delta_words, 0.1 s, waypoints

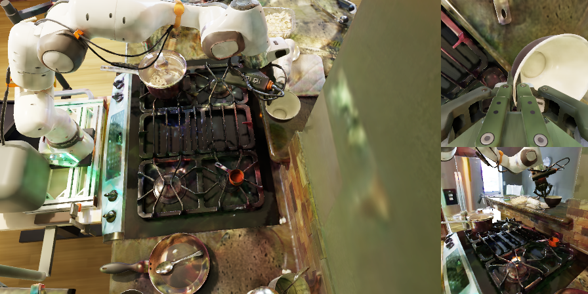R 145 842 593, 28 94 -18, 80 -33 -50, 4. Camera 1110, -1 89 45, 100 1 0

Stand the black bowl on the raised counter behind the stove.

R right 52 down 18 away 8 ccw 2 tipleft 3 close 4
